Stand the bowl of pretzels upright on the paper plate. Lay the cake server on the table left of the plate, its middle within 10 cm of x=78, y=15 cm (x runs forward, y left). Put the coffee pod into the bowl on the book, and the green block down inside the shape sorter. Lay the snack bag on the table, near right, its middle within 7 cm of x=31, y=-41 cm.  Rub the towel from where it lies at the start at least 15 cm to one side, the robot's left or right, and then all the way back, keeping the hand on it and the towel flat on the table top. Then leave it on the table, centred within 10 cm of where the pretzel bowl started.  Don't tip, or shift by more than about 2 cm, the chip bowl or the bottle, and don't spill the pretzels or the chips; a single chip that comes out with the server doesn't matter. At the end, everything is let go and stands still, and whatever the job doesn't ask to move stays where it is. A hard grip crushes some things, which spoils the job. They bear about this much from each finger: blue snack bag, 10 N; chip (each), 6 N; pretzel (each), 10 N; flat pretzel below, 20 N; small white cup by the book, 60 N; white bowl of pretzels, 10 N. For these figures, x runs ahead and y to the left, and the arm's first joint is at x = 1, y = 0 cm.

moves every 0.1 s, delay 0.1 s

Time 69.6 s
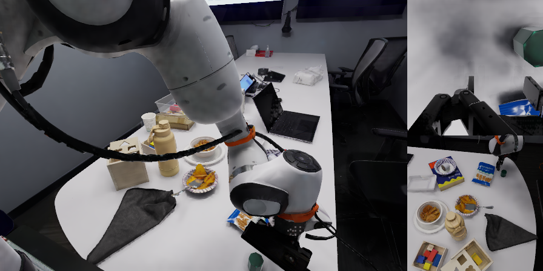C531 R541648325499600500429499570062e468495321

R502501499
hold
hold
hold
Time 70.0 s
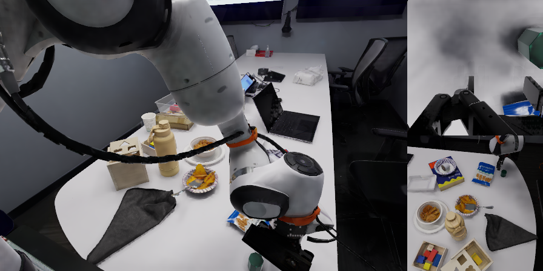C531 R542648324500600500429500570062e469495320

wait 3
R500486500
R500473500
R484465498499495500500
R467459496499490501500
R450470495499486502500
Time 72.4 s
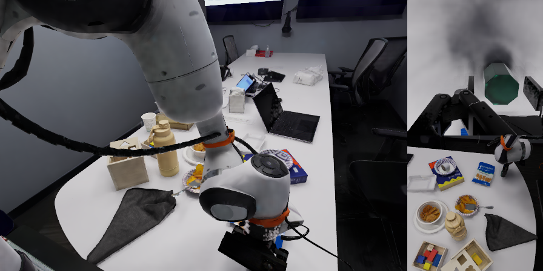C531 R527648323500600500418500557062e465489318

hold
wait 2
R500500500500500500460
R500500500500500500460
R499500500500500500460
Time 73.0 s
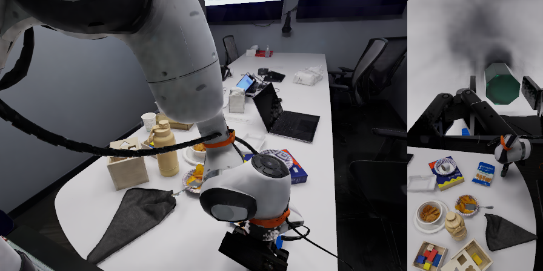C531 R527648323500600500418500557054e465489318

R499500500500500500460
R500500500500500500460
R499500500500500500463
R499500500500500500463
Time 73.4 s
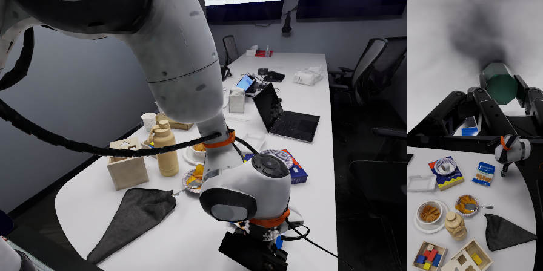C531 R527648323500600500418500557038e465489318

R499500500500500500463
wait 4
R499484500500497500490
R499468500500495500490
R495445503500491500490
R489425505500488501490
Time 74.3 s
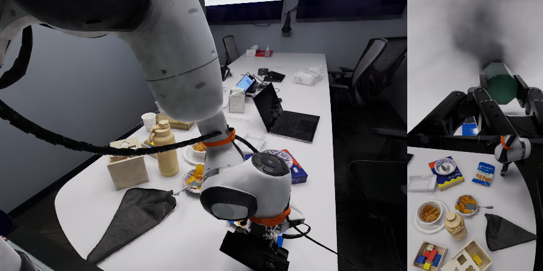C531 R528646323501600500416501554038e464487318

R472418515500485502490
R470436513500489502490
R458442519499489503490
R453458520498490503490
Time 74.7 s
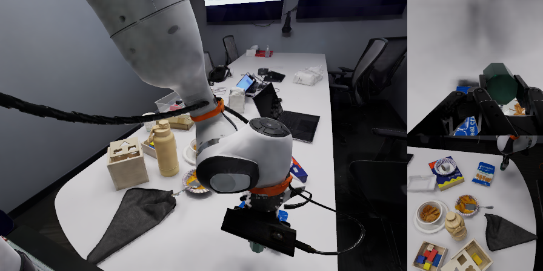C531 R526628328502600501410501543037e453475315

R451467523498491502490
R450473525499493502490
R459480518499495502490
R461481517499496501490
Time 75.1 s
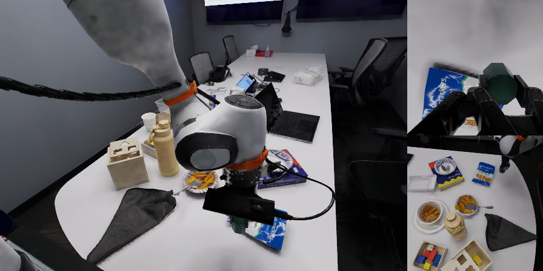C531 R515620336501600501405500533037e443468313

R462482518498496501490
R459482522498495501490
R465483519499496501490
R463483520499496500490
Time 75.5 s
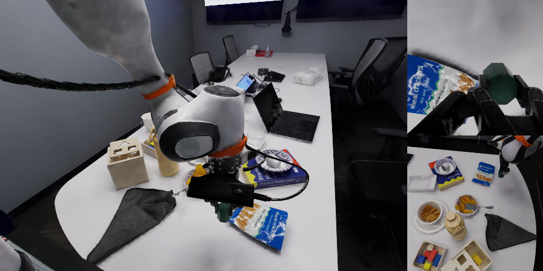C531 R505617343500600501403500526037e437465313

R462483520499496500490
R459482523499496500490
R465484520499497500490
R463483521500497501490
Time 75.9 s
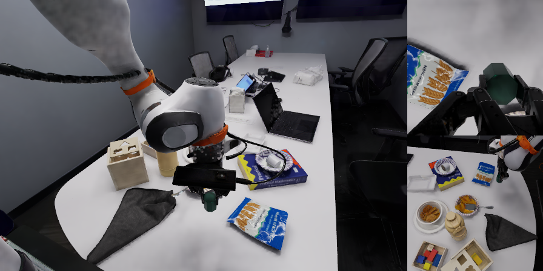C531 R496615351500600500402500519037e432462312

R462483521499496501490
R459483524499495501490
R465484519499496501490
R463484519499496501490
